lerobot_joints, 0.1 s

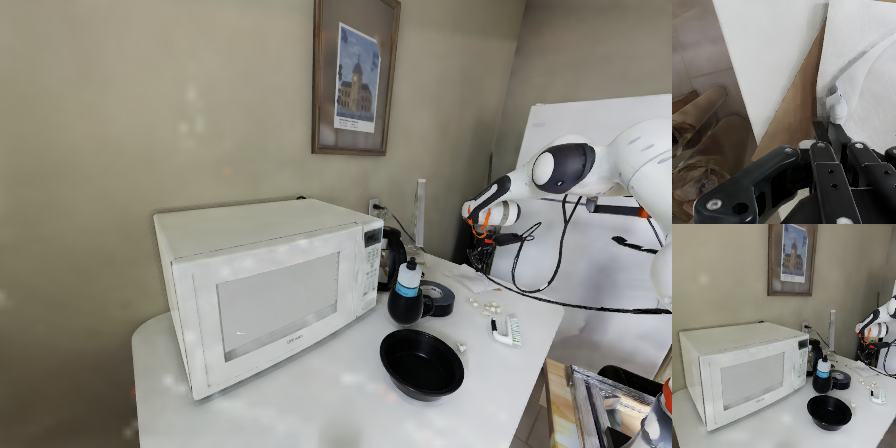R joints -62 57 -2 -70 0 127 -37, 668 335 36, 0 -4 -100, -90 45 -1, 8. Camera -464 259 495, 76 58 -29, 61 -79 4
{"j1.pos": -61.7, "j2.pos": 57.4, "j3.pos": -1.7, "j4.pos": -70.2, "j5.pos": -0.2, "j6.pos": 127.4, "j7.pos": -36.8, "grip.pos": 9}

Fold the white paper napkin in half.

{"j1.pos": -63.2, "j2.pos": 59.4, "j3.pos": -0.2, "j4.pos": -68.0, "j5.pos": 1.0, "j6.pos": 127.9, "j7.pos": -39.2, "grip.pos": 0}
